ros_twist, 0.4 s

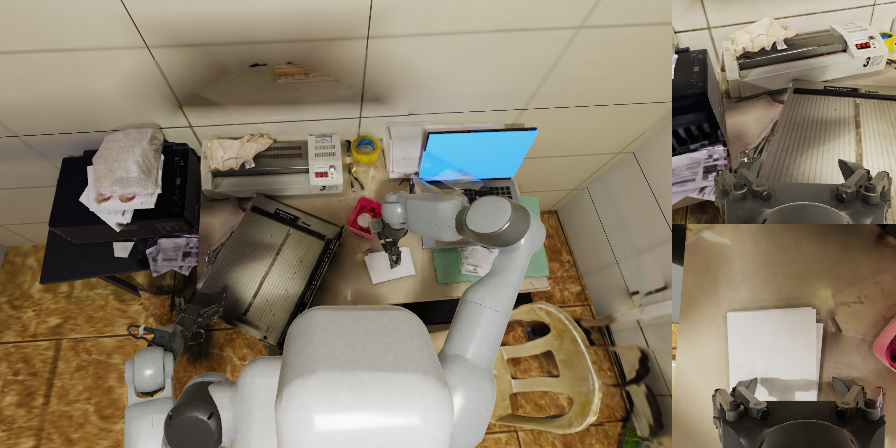R 450 -203 14, -14 -4 -99, 96 24 -14, 85. L 298 346 169, 80 -17 -58, -23 -97 -3, 89. Camera 41 -11 1234, 40 -1 -92, -1 -100 1

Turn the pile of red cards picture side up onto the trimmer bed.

right_twist: {linear: {x: -0.066, y: -0.016, z: 0.000}, angular: {x: 0.00, y: 0.00, z: 0.00}}
right_gripper: {position: 0.085}
left_twist: {linear: {x: 0.000, y: 0.000, z: 0.000}, angular: {x: 0.00, y: 0.00, z: 0.00}}
left_gripper: {position: 0.089}
